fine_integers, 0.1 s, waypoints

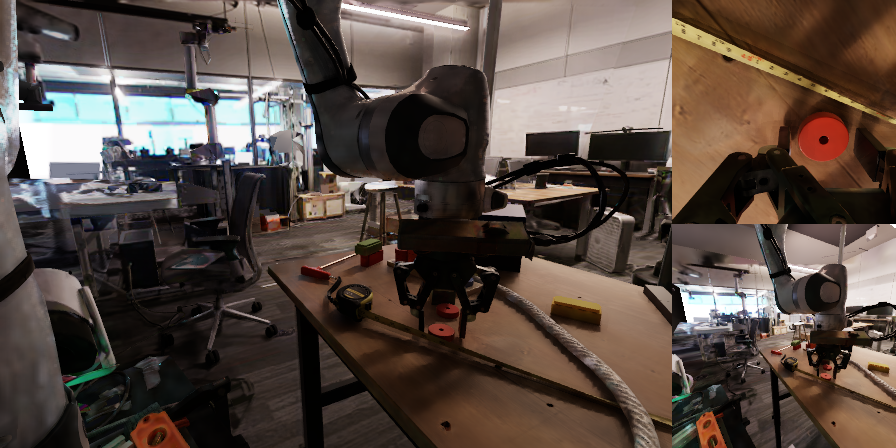R 471 -54 12, 0 0 -100, -56 83 0, 47. Camera 65 -296 269, 64 74 -22, 76 -65 -2
47051,-5409,1227,-9264,29985,-42,4749

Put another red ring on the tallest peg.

46944,-5440,1299,-9417,29969,4,771
